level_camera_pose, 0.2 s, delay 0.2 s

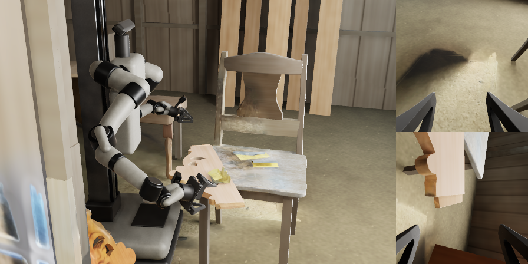R 36 748 1402, 75 40 53, 43 -90 7, 86. L -39 806 2420, 91 41 1, 3 -4 -100, 54. Camera 827, 0 34 94, 100 0 0
R509687600575540553543410507086 L490701855591541501503496400054

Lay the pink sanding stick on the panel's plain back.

L484701869588543521525496403054
